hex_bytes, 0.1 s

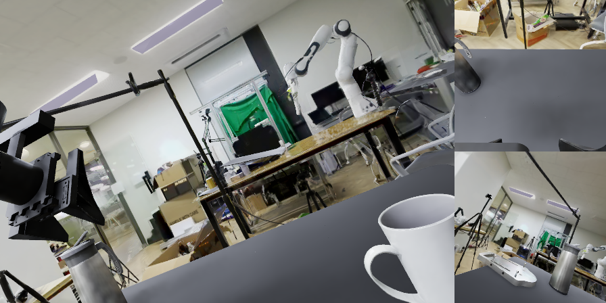R -263 5 438, 16 57 81, 98 2 -22, 72. Camera 283, 0 0 100, 90 45 0

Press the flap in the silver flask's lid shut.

8FE6F98F38768627B205B
